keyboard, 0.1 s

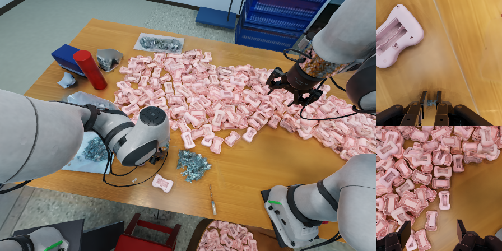R 348 380 327, 17 97 20, 76 0 -65, 71. L -67 697 211, -1 100 -1, 47 1 88, 18. Camera 710, 8 88 48, 100 -9 0

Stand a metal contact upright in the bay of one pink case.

L> r7 s3 i1 j3 x1
